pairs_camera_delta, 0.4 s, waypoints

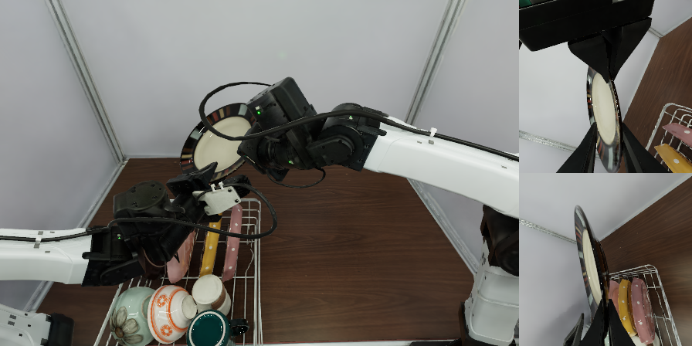R -21 -41 547, -47 -4 88, 71 57 40, 4. L -88 1 541, 38 -61 70, 43 78 45, 28. Camera 657, -1 -77 -63

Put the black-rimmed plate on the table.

R: position x=+18 y=+9 z=+46 rotation rx=+1.3 ry=+6.6 rz=+7.0 grip=-4 | L: position x=-3 y=+33 z=-9 rotation rx=-9.7 ry=+2.8 rz=-4.1 grip=-6
